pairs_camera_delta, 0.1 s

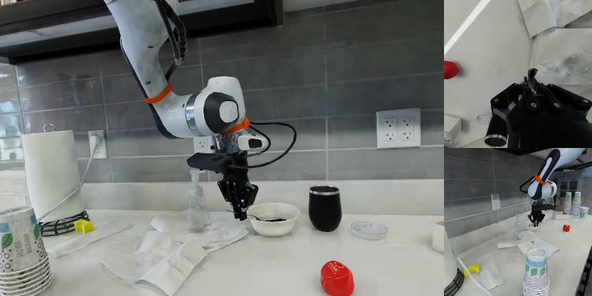R 47 172 692, 13 98 15, -62 -3 78, 13. Camera 328, -7 -99 -11

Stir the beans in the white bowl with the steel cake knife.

position x=+2 y=+0 z=+2 rotation rx=+0.5 ry=+1.5 rz=+0.3 grip=-13
